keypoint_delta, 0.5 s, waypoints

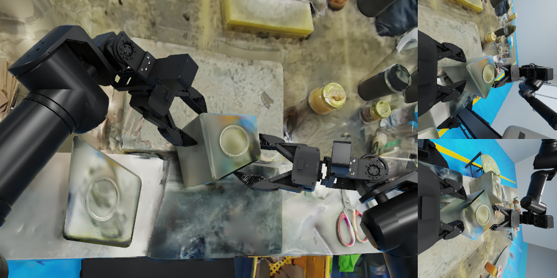R 264 663 100, -82 53 19, 25 4 97, 58. L 176 662 159, 76 57 -31, -36 -3 -93, 56. Camera 894, 28 94 20, 96 -29 0

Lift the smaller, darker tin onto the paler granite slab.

R433477606522513456483509450 L456478537518514543486511539
